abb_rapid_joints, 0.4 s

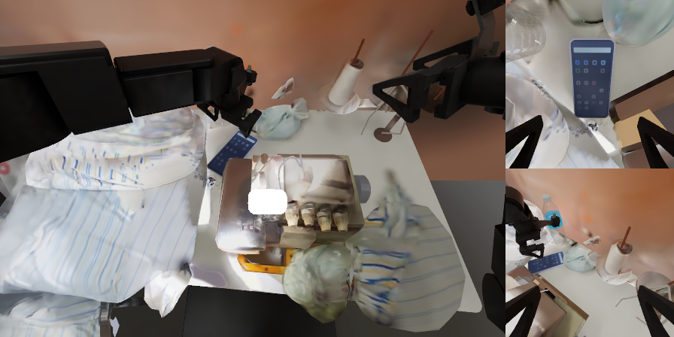R joints -14 29 -4 -124 -52 12 76, 519 -212 337, 71 50 -50, 57 -82 0, 99. L joints 66 -21 -90 78 76 25 -75, 600 81 126, 1 -1 -100, -56 -83 0, 99. Torso joints 40. Base. Camera 215 25 577, 49 0 -87, 0 -100 0
T_ROB_R: MoveAbsJ [-14.1,29.3,-4.1,-124.0,-51.8,11.7,75.6], vmax, fine, tool0;
T_ROB_R: g_MoveTo 99.3;
T_ROB_L: MoveAbsJ [66.4,-21.3,-90.2,78.2,75.9,24.9,-74.9], vmax, fine, tool0;
T_ROB_L: g_MoveTo 99.1;
Set_torso [40.0];
Set_base [0.0,0.0,0.0];

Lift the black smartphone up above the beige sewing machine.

T_ROB_R: g_MoveTo 100.0;
T_ROB_L: MoveAbsJ [63.4,-18.8,-90.6,71.3,75.3,21.4,-70.8], vmax, fine, tool0;
T_ROB_L: g_MoveTo 99.7;
